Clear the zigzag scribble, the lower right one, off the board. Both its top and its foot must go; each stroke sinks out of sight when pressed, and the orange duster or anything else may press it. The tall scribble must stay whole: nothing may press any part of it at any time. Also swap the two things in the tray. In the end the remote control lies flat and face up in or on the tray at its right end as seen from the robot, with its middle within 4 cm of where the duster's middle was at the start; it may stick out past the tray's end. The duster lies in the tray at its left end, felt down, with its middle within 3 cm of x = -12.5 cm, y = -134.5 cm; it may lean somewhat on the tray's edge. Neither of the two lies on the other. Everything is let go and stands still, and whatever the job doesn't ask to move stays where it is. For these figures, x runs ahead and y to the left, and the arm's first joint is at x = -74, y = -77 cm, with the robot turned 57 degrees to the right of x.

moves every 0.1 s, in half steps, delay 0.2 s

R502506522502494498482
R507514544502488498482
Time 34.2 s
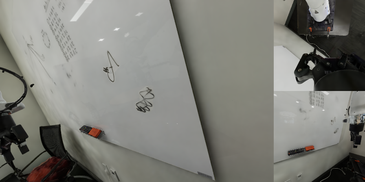C512 R368551356519595477404523514087e369448260

R510520569503482495485
R514524587503476493495
R514526599500474492500
R513528605500472492500
R514528609501472494500
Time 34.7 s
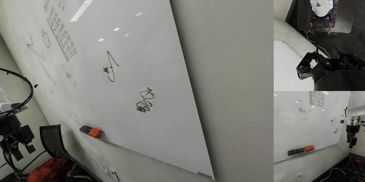C512 R369554364523595481403525508069e369446266

R516526609501472494500
R518526609501472494500
R518526609500472492500
R517526611500472492500
R517526611503472493500
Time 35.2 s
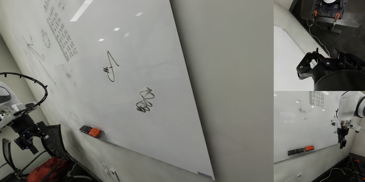C512 R372560381530594487405529493069e371445283

R517526611503472493500
R516526609503472493500
R516526609503472493500
R517526611503470493500
R517526611503470493500
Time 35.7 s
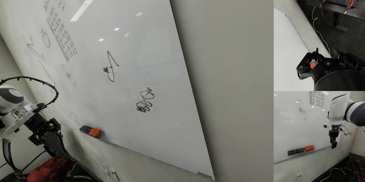C512 R374565398536593494409534478069e372447298

R517526611503472493500
R517526611503472493500
R517528613503472495500
R519528612503472495500
R521528612503472493500
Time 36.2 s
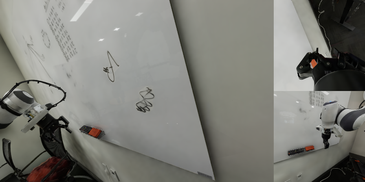C512 R376570415541591503415539464069e374451312

R521528612503472493500
R521528614503472493500
R519526614503472493500
R519526614505470493500
R517526613505472493500
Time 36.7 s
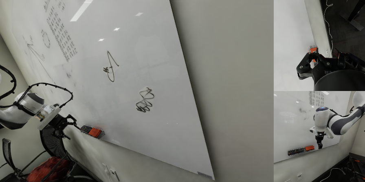C512 R379576432543590511424543451069e377458324

R515524603505474493500
R514518587503478493500
R511514575503482495500
R510510567503484495500
R508506560503486495500
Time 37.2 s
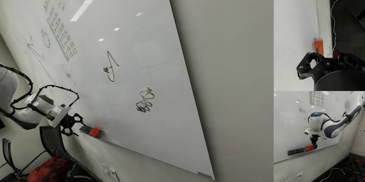C512 R381581448544588519433546442069e378465334

R507504554503486495500
R506502548503488495500
R506500540503490495500
R505498536503490495500
R507498535503490495500
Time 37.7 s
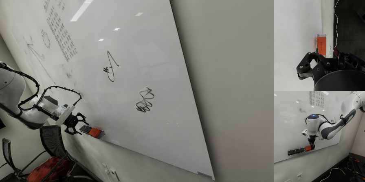C512 R382583455544587522437547438069e379469338

R507498535503490495500
R507500535503492495500
R506498531502492498500
R505498525502494498500
R504496522502494498500
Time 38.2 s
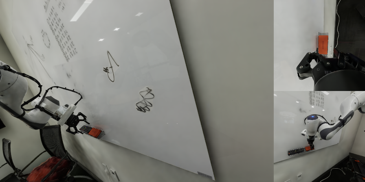C512 R382584458544587524439548436069e379471340

R504494520
R504494518
R504494518
R503496514
R502498510
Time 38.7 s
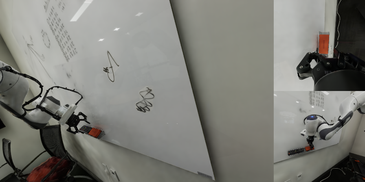C512 R383584459544587524440548436069e379472341

R501500506
hold
hold
hold
hold
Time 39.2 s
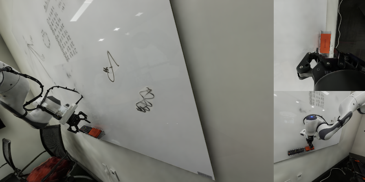C512 R383584461544586525442549435069e379473342

R517512503
R532526506
R542540508
R540548508
R530540506
R519536504
R511530504
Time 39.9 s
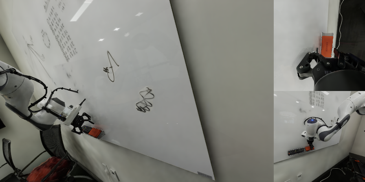C512 R389589462545586525442549435069e380475343

R507522503
R506520501
R506518501
R506520501
R506520501
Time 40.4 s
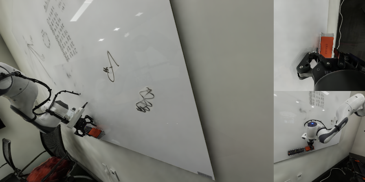C512 R390594462544586525443549434069e380478345

R506522499504506501500
R506520499504506501500
R504514501504506501500
R504508501502506502500
R504502501502506502500
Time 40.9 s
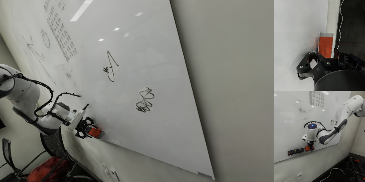C512 R390597462544586525443549433069e381479346

R504500501502506502500
R504500501502506502500
R504498501502506502500
hold
R504498501
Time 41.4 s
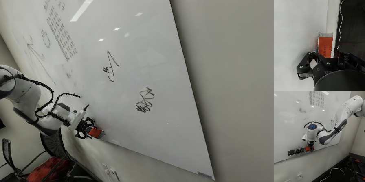C512 R390598461544586525443549434069e381479347

R504498501
R504498501
R504498501
R504498501
R504490501500500500460
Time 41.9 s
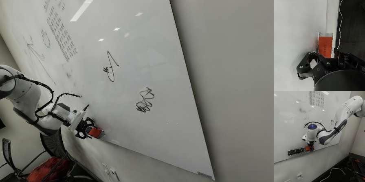C512 R390598462544586525442549435069e381479347

R506480501500500500460
R504482499500500500460
R501488496498498500460
R500492492498498500460
R500492492498498500460
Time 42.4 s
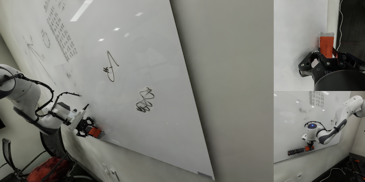C512 R391597463544586526441550436055e381479347

R492476479498500500460
R485460466
R495444446502508510490
R507434423503516516490
R520436406507522525490
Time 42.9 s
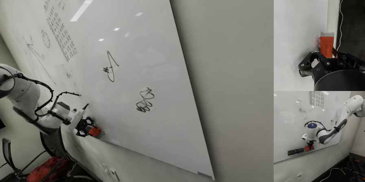C512 R390595463544586527441550437055e381478345

R528442396508524529490
R528448390509526533490
R528450388509526533490
R524452389511528534490
R522450389511528534490
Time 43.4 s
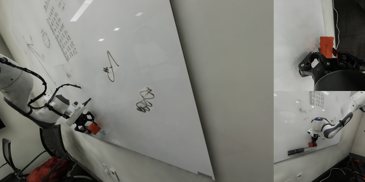C512 R398585453536590526426545449055e385467335

R520450390511528533490
R521450392511526533490
R523450393510524531490
R525450395510524531490
R527452394512524530490
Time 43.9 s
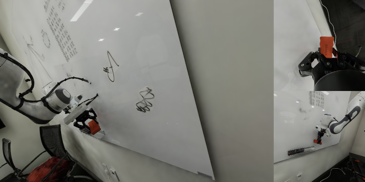C512 R406576440522593528410530470055e388457321

R528452396514524528490
R528452398513524526490
R530454400515524525490
R533454401515522523490
R535456403517522521490
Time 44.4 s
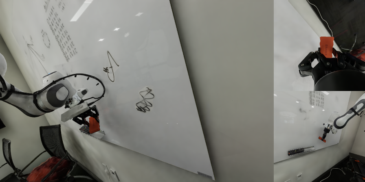C512 R414567426508594534401512491055e386450306

R540456406518524519490
R544458405520524518490
R546460407520524516490
R547462409520524516490
R543462413522524516490
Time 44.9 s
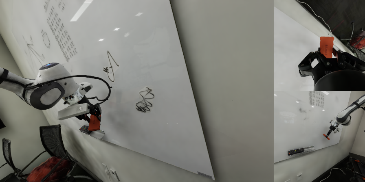C512 R424558414500590544401496509055e380446294

R538464419524524516490
R537464421526522515490
R535466423527522513490
R538466427529522510490
R541468430529524510490
